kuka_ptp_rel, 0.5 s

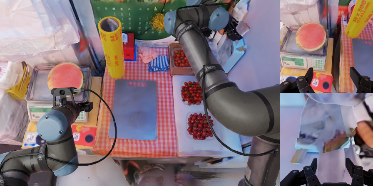R joints -77 -127 -60 -102 36 -68, 751 -493 442, 1 -82 -57, 100 1 0, 70. L joints -78 -64 -144 -28 87 5, 413 240 363, 57 5 -82, 9 -100 0, 84. Camera 93 -6 1147, 43 -3 -90, 0 -100 3

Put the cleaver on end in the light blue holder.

R: PTP_REL {A1 2.54, A2 0.39, A3 4.28, A4 -7.88, A5 0.93, A6 4.04}
R: GRIP(82.8)
L: GRIP(84.8)
